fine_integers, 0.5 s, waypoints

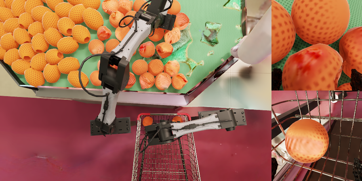R -21 -71 -400, 11 -38 -92, 16 92 -36, 93. L 496 -51 87, 44 -37 -82, -48 -87 14, 83. Camera 15 30 896, 17 11 -98, -7 -99 -12
-2075,-7128,-39982,2096,29435,-5637,9316,49647,-5090,8677,26845,-6371,7767,8257

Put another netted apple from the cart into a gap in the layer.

-1327,-10851,-44941,2168,29186,-6412,9400,49329,-4372,12529,26546,-6209,8405,7519
